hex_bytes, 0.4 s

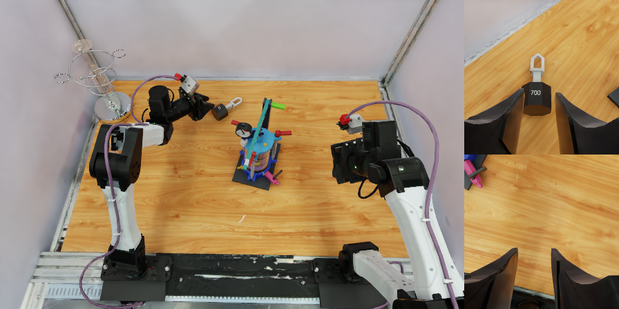R 279 746 381, -16 79 59, 96 -1 27, 35. L -97 830 692, 78 11 61, 62 0 -79, 29. Camera 962, -2 86 50, 100 2 0

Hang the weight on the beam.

7F98018017F08028089DD5238288BC7BA7B2774AE0
